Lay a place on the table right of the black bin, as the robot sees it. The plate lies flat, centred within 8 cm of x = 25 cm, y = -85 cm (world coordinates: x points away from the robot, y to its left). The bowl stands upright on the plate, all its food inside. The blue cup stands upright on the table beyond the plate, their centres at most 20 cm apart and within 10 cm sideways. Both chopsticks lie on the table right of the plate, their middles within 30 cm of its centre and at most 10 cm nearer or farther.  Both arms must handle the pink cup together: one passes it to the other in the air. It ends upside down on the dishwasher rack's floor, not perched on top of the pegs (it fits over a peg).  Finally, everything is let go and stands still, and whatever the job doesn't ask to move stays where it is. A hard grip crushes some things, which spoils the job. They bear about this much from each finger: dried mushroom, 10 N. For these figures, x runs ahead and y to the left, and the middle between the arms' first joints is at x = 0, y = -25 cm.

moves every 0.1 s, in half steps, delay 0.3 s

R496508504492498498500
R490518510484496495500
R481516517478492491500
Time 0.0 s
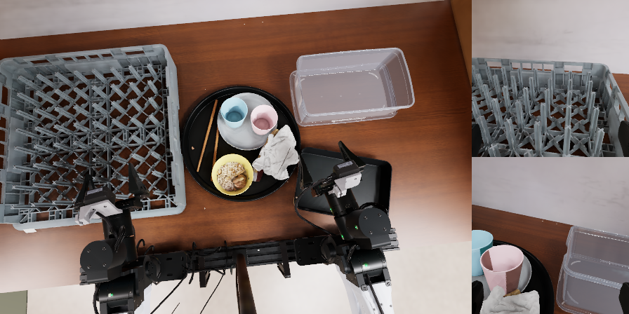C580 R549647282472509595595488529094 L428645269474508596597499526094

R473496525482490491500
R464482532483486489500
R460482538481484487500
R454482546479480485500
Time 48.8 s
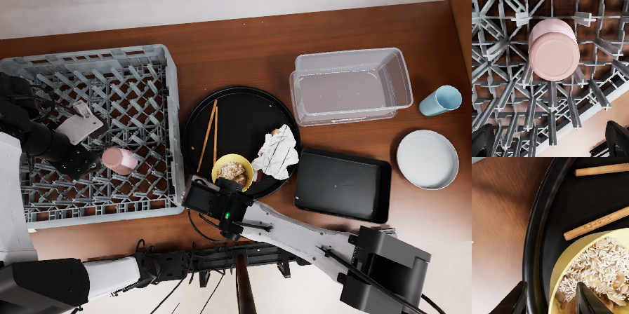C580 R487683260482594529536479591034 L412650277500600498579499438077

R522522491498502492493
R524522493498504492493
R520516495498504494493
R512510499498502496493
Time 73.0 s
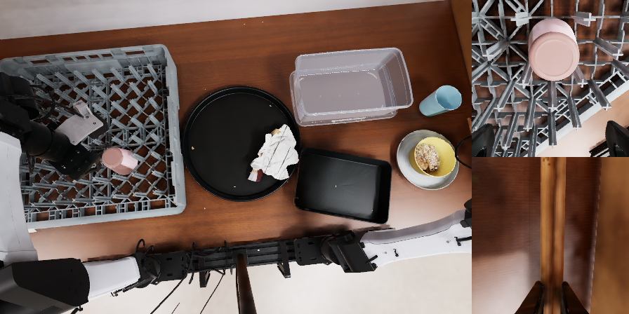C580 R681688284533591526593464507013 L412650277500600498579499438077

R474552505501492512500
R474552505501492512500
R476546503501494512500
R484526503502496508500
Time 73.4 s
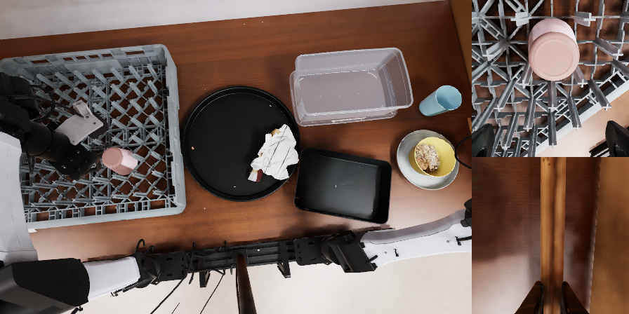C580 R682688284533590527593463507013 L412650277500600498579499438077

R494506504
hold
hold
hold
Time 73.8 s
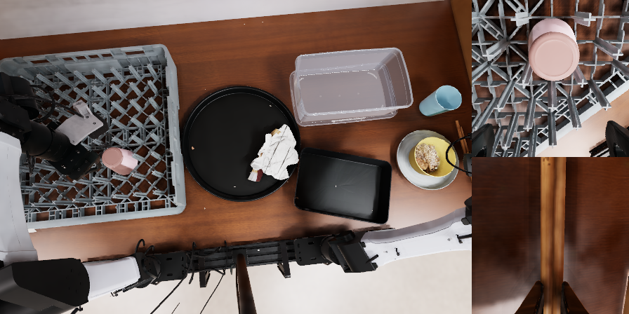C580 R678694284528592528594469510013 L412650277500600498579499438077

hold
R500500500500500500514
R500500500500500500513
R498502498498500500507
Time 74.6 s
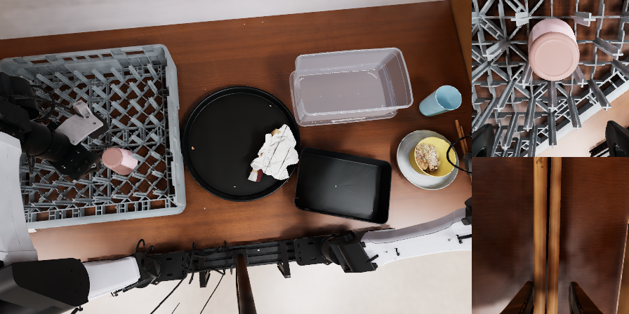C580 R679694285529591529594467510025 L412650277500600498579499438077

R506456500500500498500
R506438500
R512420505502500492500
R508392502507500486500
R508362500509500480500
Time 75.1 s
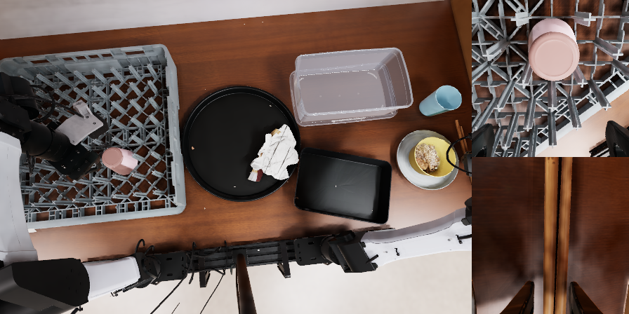C580 R677694284525593527595471510025 L412650277500600498579499438077

R498344494509500478500
R485350485509500482500
R481386483505500488500
R483418485504502490500
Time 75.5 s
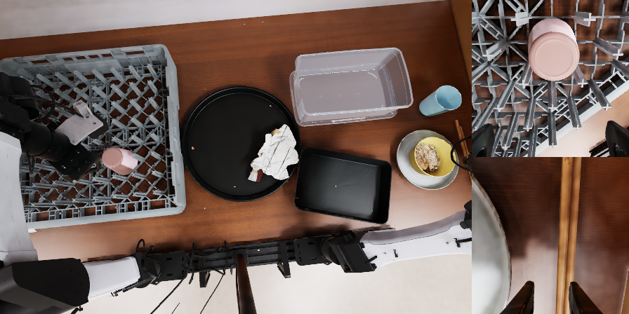C580 R674685282523594526596473511025 L412650277500600498579499438077

R492444490502502492500
R496456492502502494500
R506458496504502492500
R512456499504502490500
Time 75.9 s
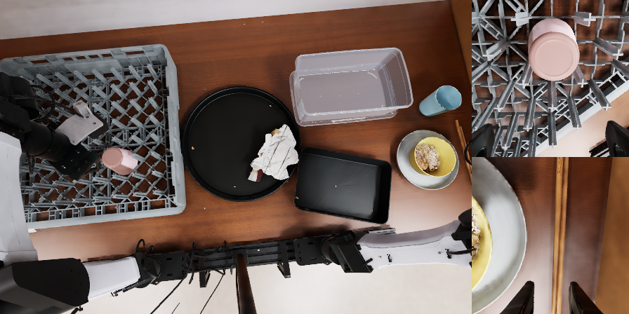C580 R669672280525593527595471511025 L412650277500600498579499438077

R512456499505502488500
R514456501505502488500
R514456501507502488500
R514460499505502488500
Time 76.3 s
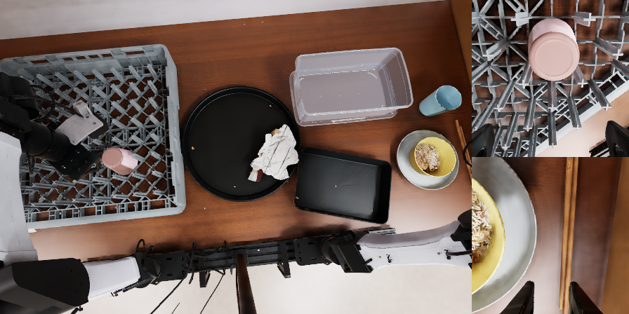C580 R667672279523594526596474511025 L412650277500600498579499438077

R512472501504502492500
R510488502
R508496502
R508498502
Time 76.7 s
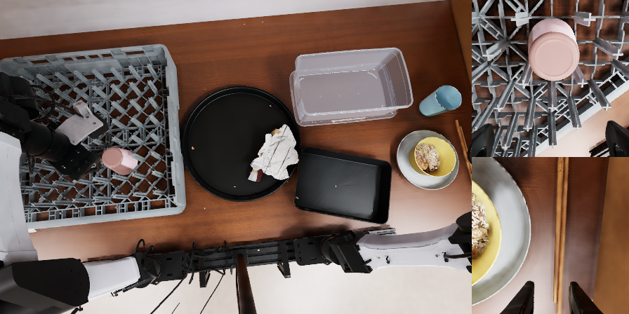C580 R668668279526593527595470510025 L412650277500600498579499438077

R506498502
R504498502
R504498502
R504498502
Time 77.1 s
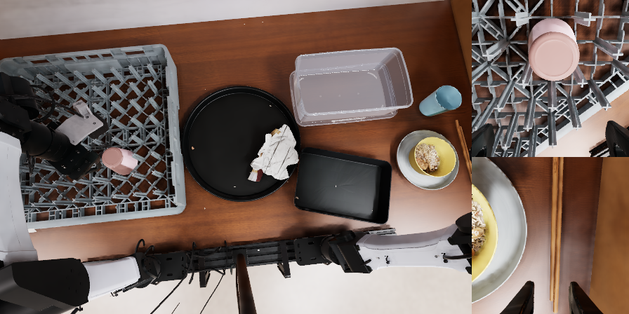C580 R669667279527592528595469510025 L412650277500600498579499438077

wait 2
R498504500
R498506500
R498506500
R498506500
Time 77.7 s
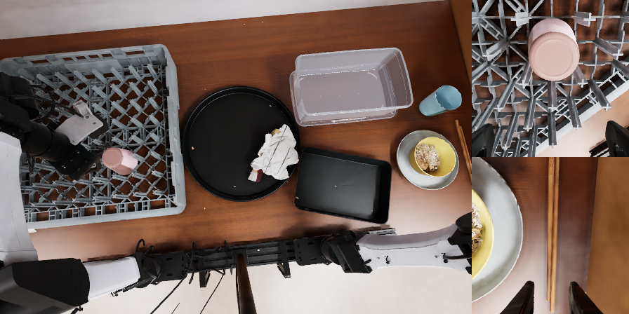C580 R669666279528592528594468510025 L412650277500600498579499438077

R498504500
R498504500
R498504500
R498504500
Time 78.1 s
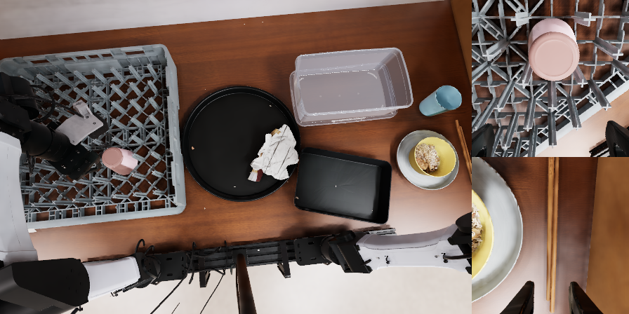C580 R669666279528592528594468510025 L412650277500600498579499438077

R498504500
R498504500
R498504500
R498504500
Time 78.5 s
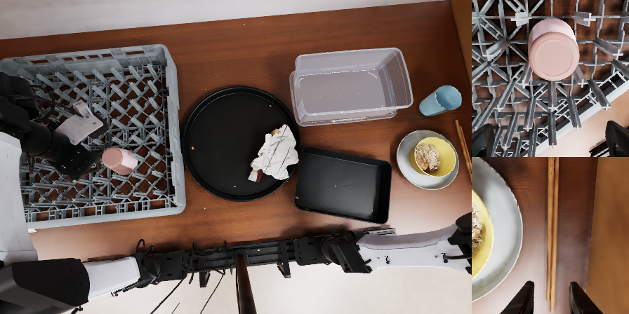C580 R669666279528592528594468510025 L412650277500600498579499438077

done
